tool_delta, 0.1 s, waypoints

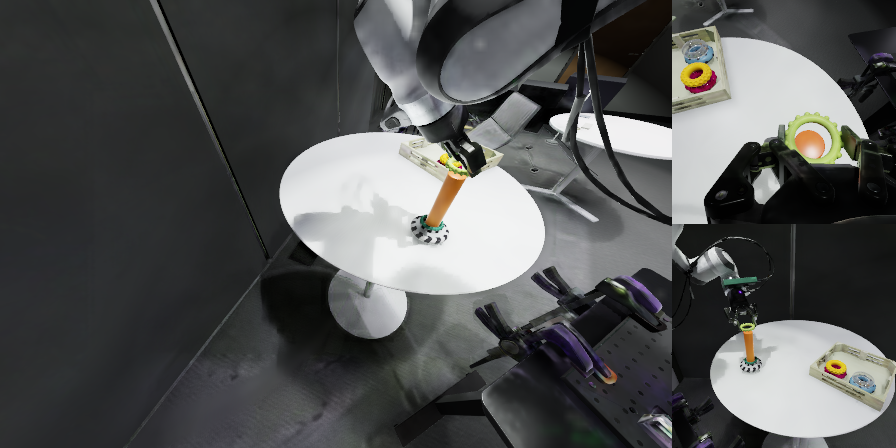R 278 218 388, 70 70 13, 17 0 -98, 66. Camera 437, 1 72 69, 100 -1 0

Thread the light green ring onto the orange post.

R493497505499500501460
